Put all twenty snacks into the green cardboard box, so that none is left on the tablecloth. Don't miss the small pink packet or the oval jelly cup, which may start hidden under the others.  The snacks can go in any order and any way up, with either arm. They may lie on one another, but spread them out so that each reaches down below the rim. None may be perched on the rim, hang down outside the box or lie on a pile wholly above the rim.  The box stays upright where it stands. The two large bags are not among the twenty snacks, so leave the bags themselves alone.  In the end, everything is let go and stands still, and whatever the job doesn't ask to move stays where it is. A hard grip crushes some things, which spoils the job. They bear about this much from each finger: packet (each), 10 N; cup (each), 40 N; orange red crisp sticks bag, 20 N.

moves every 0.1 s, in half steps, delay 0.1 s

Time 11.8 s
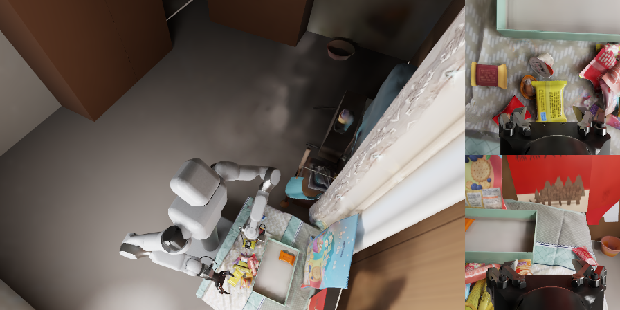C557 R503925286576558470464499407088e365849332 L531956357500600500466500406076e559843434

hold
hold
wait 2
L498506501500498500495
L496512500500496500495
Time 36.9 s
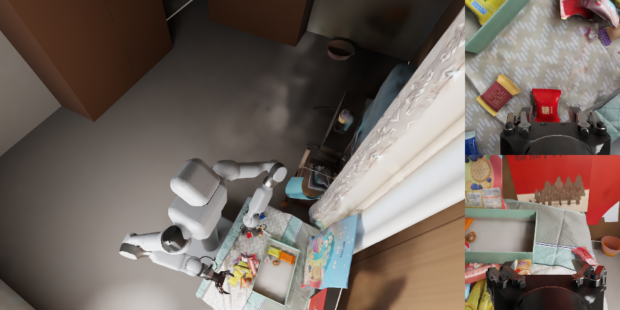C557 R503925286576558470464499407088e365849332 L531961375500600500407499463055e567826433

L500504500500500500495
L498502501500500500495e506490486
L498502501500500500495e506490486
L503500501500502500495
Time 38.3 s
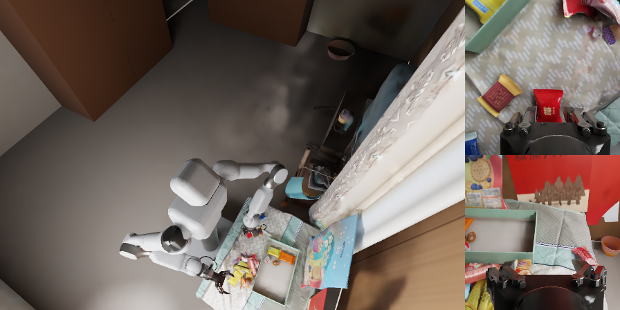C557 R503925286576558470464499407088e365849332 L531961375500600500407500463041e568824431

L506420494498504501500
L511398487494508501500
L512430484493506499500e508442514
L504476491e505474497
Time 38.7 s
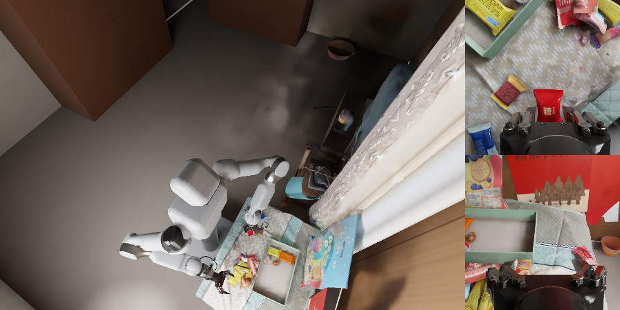C557 R503925286576558470464499407088e365849332 L532947374499600498406499466041e569815435

hold
hold
hold
L515482485494514501500
L531464470486526503500
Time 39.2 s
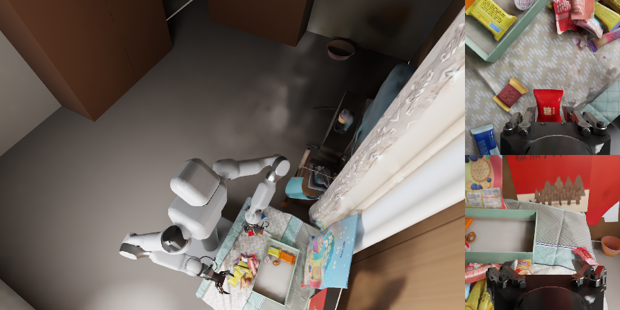C557 R503925286576558470464499407088e365849332 L532945373498600496405497469041e570811435

L572468439482530501500
L595484419481530499500e513444457
L614494404484530495500e518448429
L619498409487530493500
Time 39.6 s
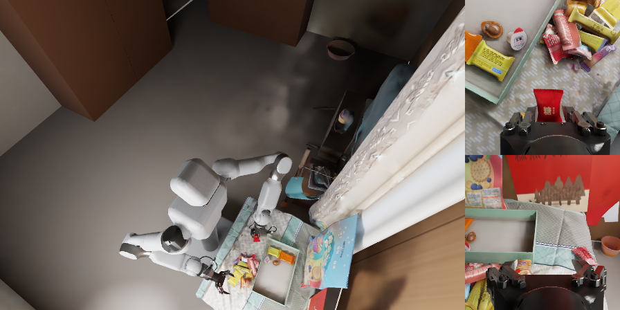C557 R503925286576558470464499407088e365849332 L544940359493599484401492491041e571803432

L616500408490528494500
L613500407494528494500
L615498402496530493500e502484394
L615498402496530493500e496492391
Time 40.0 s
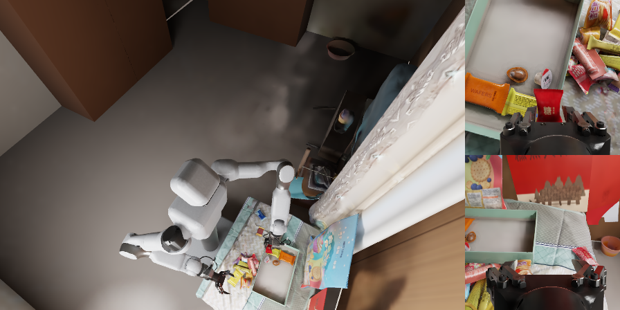C557 R503925286576558470464499407088e365849332 L564940340490597480401493515041e573799415

L617512410500530491500
L614524412501530490500
L579558437502522495500
L553584464502514495500e476600447
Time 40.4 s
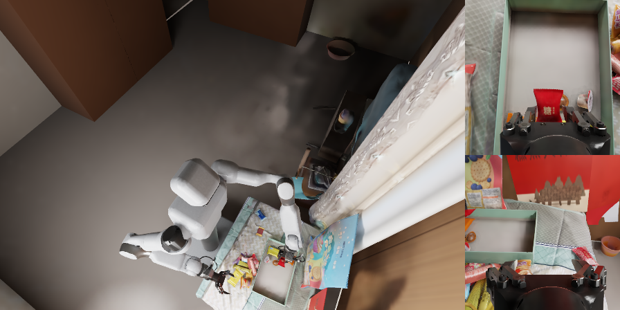C557 R503925286576558470464499407088e365849332 L584943321489598481407497537041e571803395

L525582496503506496500e483592482
L504560495
L502534495
L499522498
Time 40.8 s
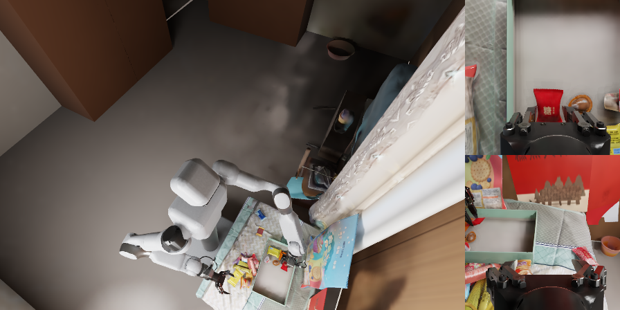C557 R503925286576558470464499407088e365849332 L589956319491598483409498541041e567817388

L499512498500500500512
L499506498500500500512e499520512
L499504498500500500509e500516513
hold
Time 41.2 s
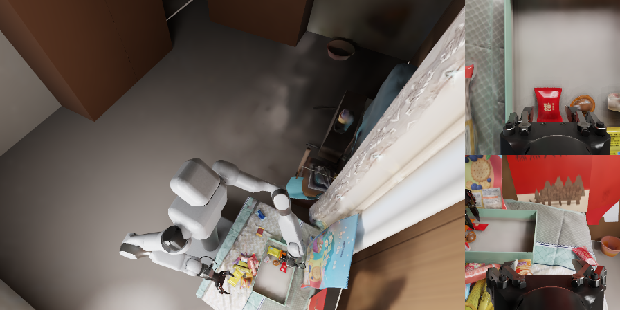C557 R503925286576558470464499407088e365849332 L589959319491598483409499541051e567820388

hold
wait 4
L501484502
L500468500
L499434503
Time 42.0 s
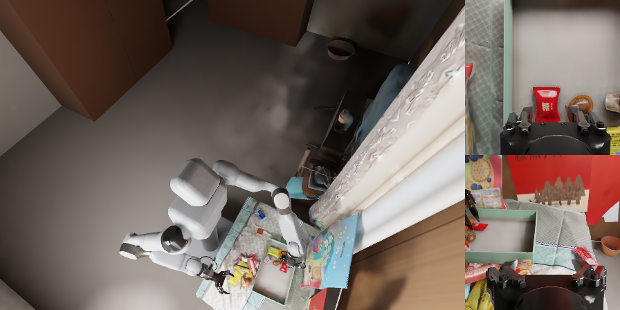C557 R503925286576558470464499407088e365849332 L588957320490598483409498541052e567819391

L496412505
L473418539504502498508e525432571
L448434571507502496508e521434586
L423464594506502499505
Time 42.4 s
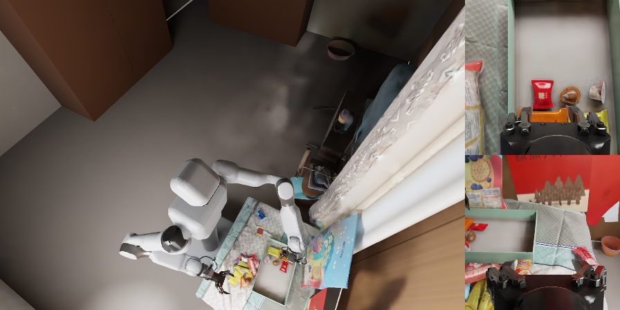C557 R503925286576558470464499407088e365849332 L587943326493599486408499540057e571807400

L420484600506502499500
L419498612508502498500
L421500611508502498500
L422498608508502498500e496464552
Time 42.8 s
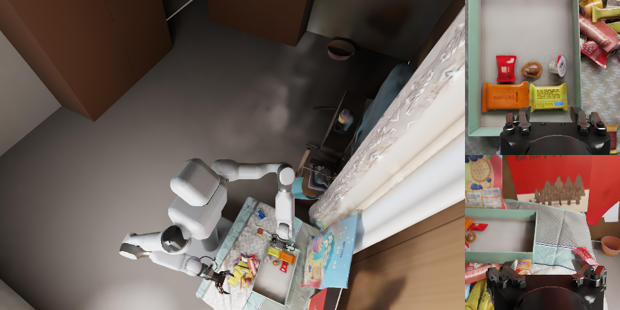C557 R503925286576558470464499407088e365849332 L573940347495599491408500540059e573800417

L422498608508502498500e496462543
L425506609510502497500
L426518611510500497500
L439544581508500498500
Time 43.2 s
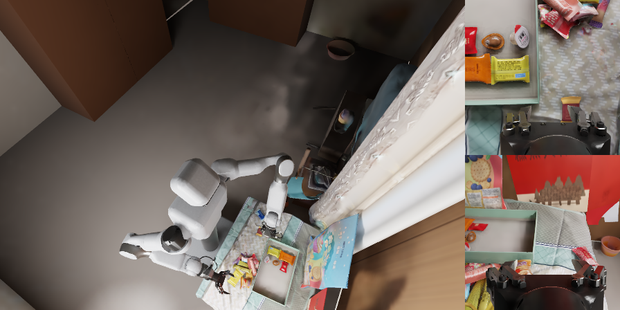C557 R503925286576558470464499407088e365849332 L559941369499600496409501540059e572796426

L454564554507502501500e505530472
L476558527e506518449
L496544514
L503530505
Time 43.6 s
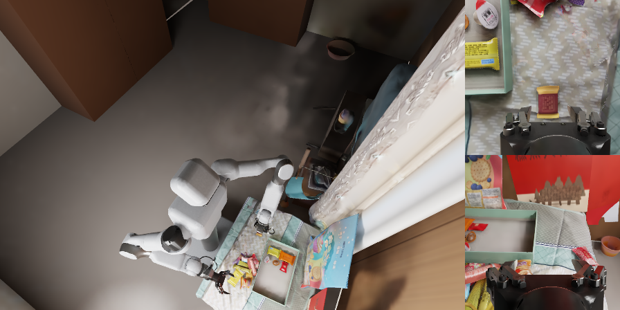C557 R503925286576558470464499407088e365849332 L552952378499600500409500541059e572800424

L499522503e503500460
L498510501e502492462
L504502503
L505500502
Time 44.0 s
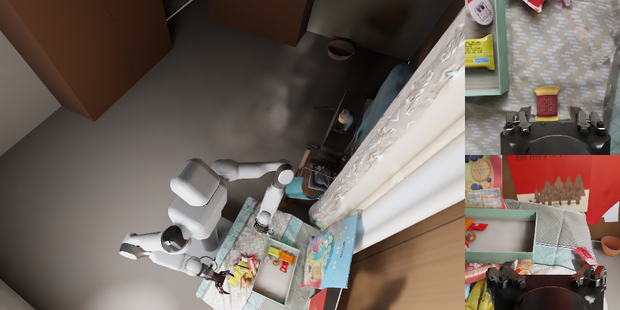C557 R503925286576558470464499407088e365849332 L552955378499600500409499541059e573801419

hold
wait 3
L502504499499500498495
L504510498499500498495
L498510501e501494468
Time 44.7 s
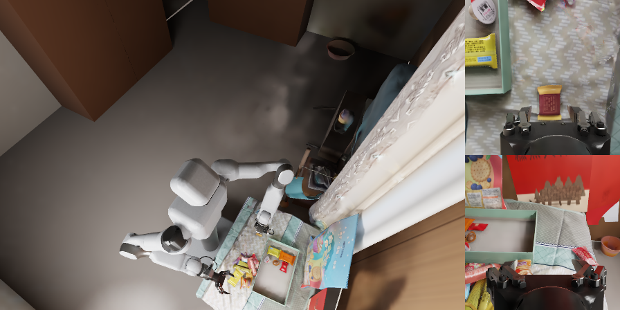C557 R503925286576558470464499407088e365849332 L553956378500600500409500541057e573801418

L498512501e501492459
L504512503
L504516503
L497518504
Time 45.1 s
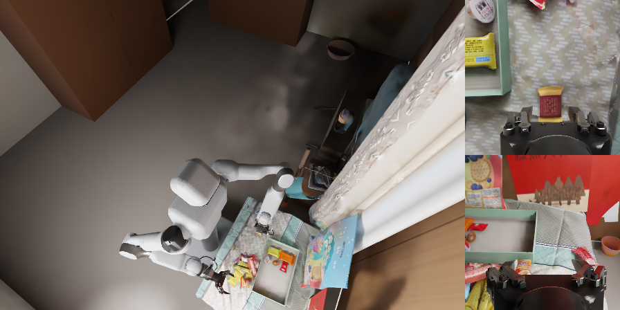C557 R503925286576558470464499407088e365849332 L553958378500600500409501541055e573801412

L495516503e498504471
L496514502e498500467
L501510502
L504506503
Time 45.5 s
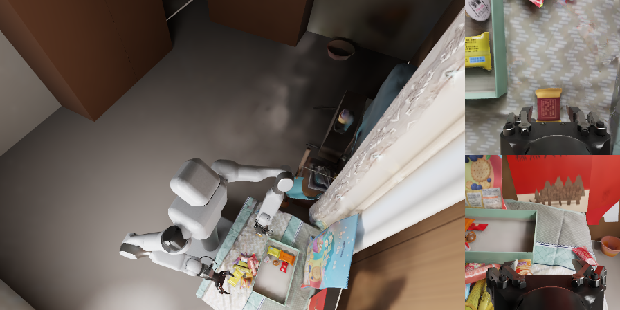C557 R503925286576558470464499407088e365849332 L552961378500600500409500541055e573802409

L498508501
L496508502
L496508502e498500479
L496508502e498498476
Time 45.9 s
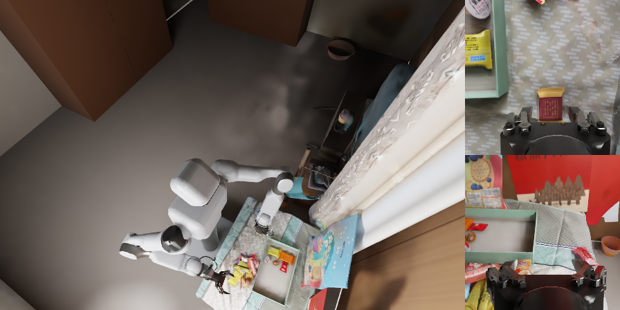C557 R503925286576558470464499407088e365849332 L553962378500600500409500541055e573803408

L501506502
L500500500
hold
L500498500
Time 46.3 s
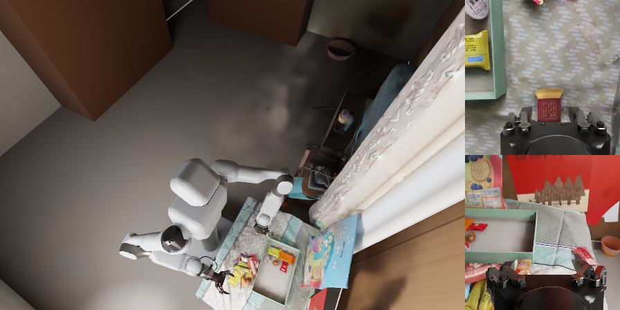C557 R503925286576558470464499407088e365849332 L552962378500600500409500541055e572803405

hold
L498500501501500502495
L499500503503500501495
L501500502502500499495
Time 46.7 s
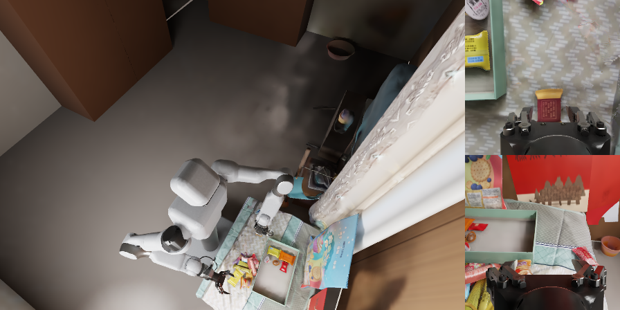C557 R503925286576558470464499407088e365849332 L552962378500600500409500541052e572802405

L500500500500500500495
L498500501501500502495
L498500501500500500495
L500500500500500500495
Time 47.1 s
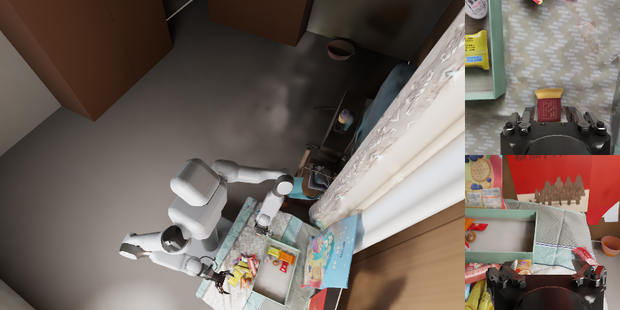C557 R503925286576558470464499407088e365849332 L552962378500600500409500541046e572802404

L500500500500500500495
hold
hold
L502500499500500500508
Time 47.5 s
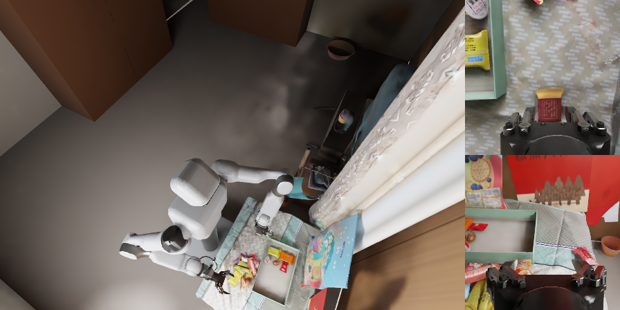C557 R503925286576558470464499407088e365849332 L552962378500600500409500541044e572802404

hold
hold
hold
L502476499
L502452499
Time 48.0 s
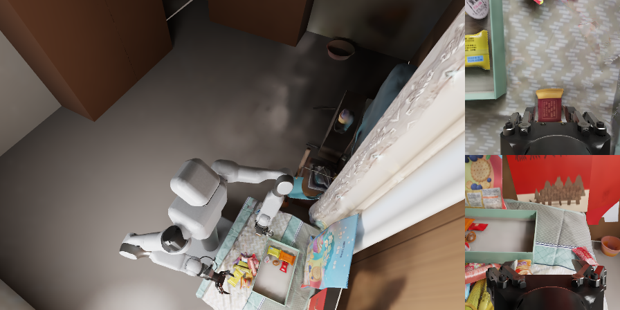C557 R503925286576558470464499407088e365849332 L552962378500600500409500541044e572801405

L501420493
L500398491498500501500
L505424475
L505462472496500502500
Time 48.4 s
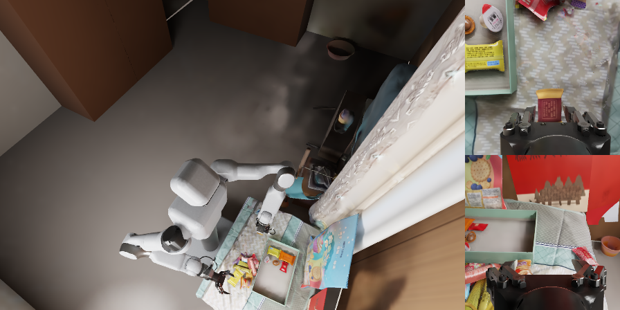C557 R503925286576558470464499407088e365849332 L553946376500600500409500541044e572789408

L503482471
L506486474e493478470
L506488477498500501500e494480467
L506492486
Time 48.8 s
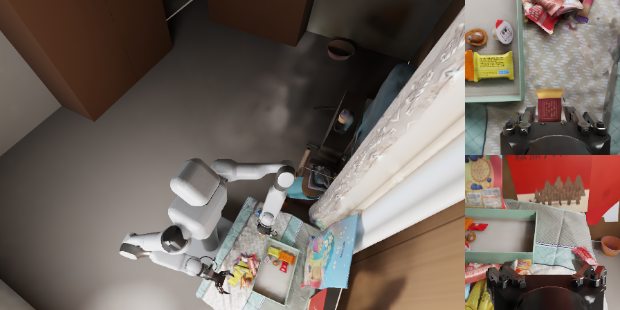C557 R503925286576558470464499407088e365849332 L554942370499600498409500541044e571784406

L504494491
L501494490
L501492486498500501500
L503492485
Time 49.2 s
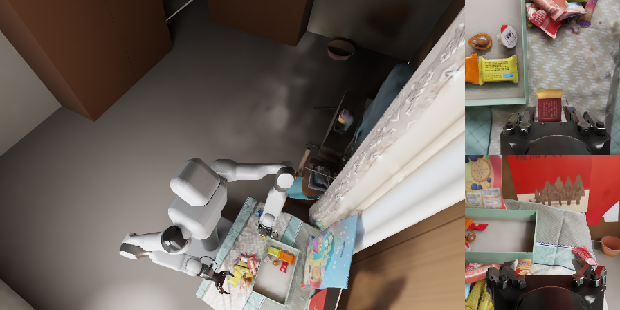C557 R503925286576558470464499407088e365849332 L555941368499600497409500541044e571782403

L501494490e496490488
L500498496e496492488
hold
hold
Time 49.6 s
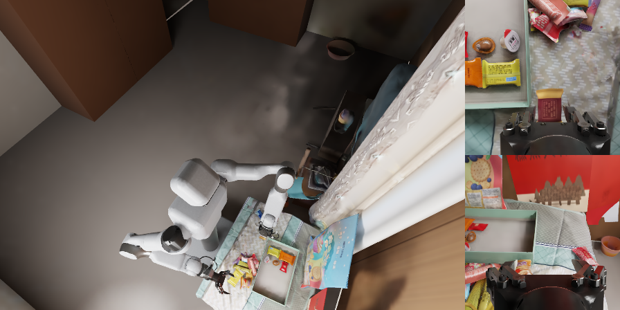C557 R503925286576558470464499407088e365849332 L556940366498600497409500541044e570781402

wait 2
L506498474496500502500
L513498448493500504500
L526498409491500505500
L532502390493498504500
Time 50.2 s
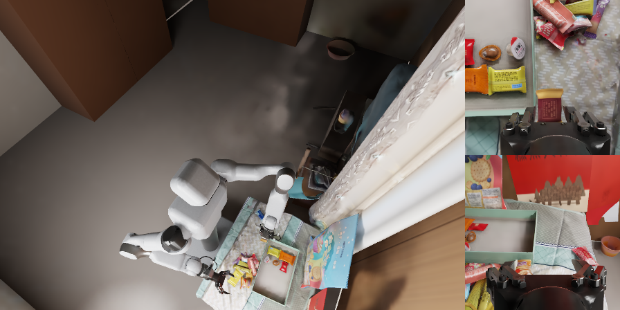C557 R503925286576558470464499407088e365849332 L557939360496600494409499541044e570782400

L538500373490500503500e501536468
L536500376491500505500e501544472
L537502375490498503500
L538502373492500502500
